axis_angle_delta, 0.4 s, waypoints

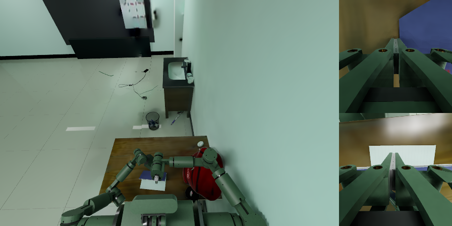R 304 56 119, -14 12 -98, 13 99 10, 0. L 428 35 21, -6 -44 -89, -99 13 0, 0. Camera -53 -62 1267, 69 0 -72, -2 -100 -2

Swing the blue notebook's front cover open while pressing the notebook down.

right position: 3.1 -0.5 2.5; rotation: 0.15 -0.87 -0.47 0.3
left position: -0.1 0.0 0.0; rotation: 0.39 0.88 -0.27 0.2
